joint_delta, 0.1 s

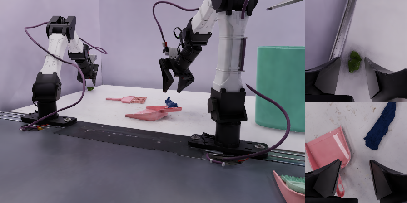R joints 33 89 57 -20 -19 -13, 285 -57 98, 31 60 -74, 82 -57 -12, 60. L joints 23 133 97 -2 4 4, 561 525 44, 76 23 -61, 29 -96 -1, 50. Camera -676 -364 280, 90 37 -23, 38 -93 0

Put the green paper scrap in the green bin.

R519643719314647604501 L500516471548523506501
